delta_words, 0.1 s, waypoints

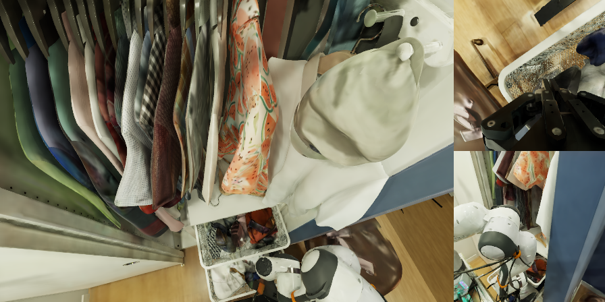R 263 1282 -35, 32 94 -10, -87 34 35, 6. Camera 1036, 0 88 48, 100 -1 0

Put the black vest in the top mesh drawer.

R right 1 up 3 away 1 tipaway 0 close 5
